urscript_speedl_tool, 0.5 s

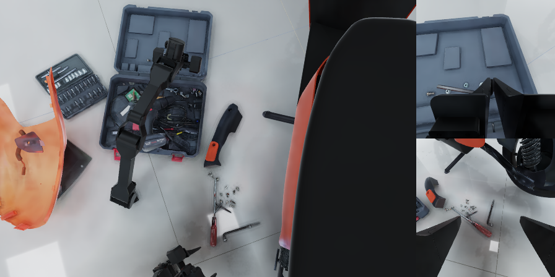R -8 944 -220, 64 65 41, 53 1 -85, 86. L -110 1102 539, 15 75 65, 97 1 -23, 3. Camera 1217, 0 98 18, 100 0 0

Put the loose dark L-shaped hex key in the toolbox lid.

speedl(in_tool([0.000, 0.000, 0.000, 0.00, 0.00, 0.00]), a=5) # right
rq_move(0) # right
speedl(in_tool([-0.007, -0.154, 0.128, 0.16, -0.01, -0.19]), a=5) # left
rq_move(255) # left
